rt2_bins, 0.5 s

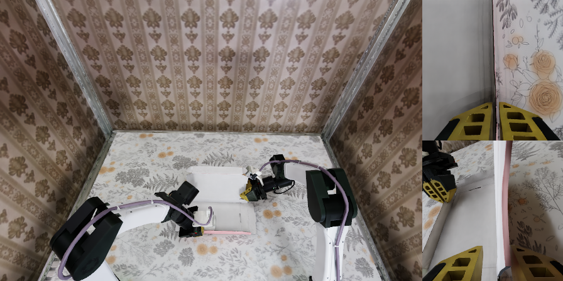R 362 -106 63, -13 90 -41, 95 -1 -30, 23. L 222 53 27, -4 -49 -87, -100 1 4, 1. Camera -81 7 856, 67 2 -74, 3 -100 0

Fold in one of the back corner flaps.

0 128 99 130 128 130 126 198 128 128 128 128 128 127 255
